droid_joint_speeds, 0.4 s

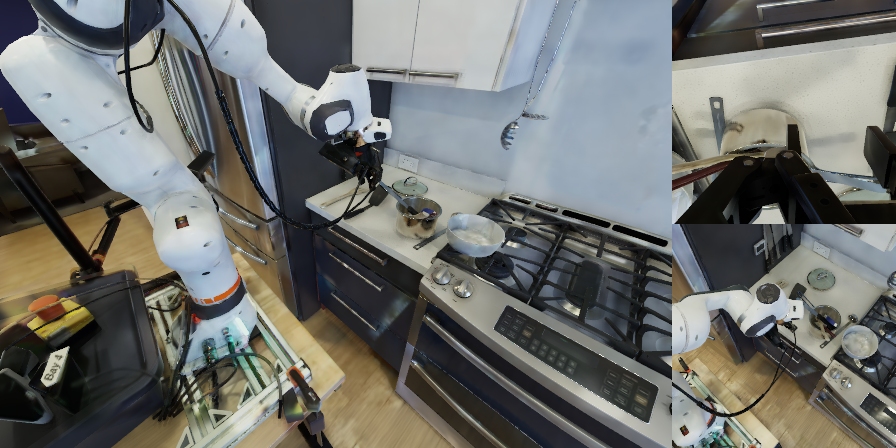R joints -11 -16 9 -146 11 149 -7, 504 -6 259, 31 4 -95, 5 100 5, 46. Camera -38 -511 634, 51 63 -58, 77 -64 -2

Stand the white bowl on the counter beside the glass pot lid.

[-0.14, 0.34, -0.35, 0.39, 0.20, -0.02, -0.42, 0.48]
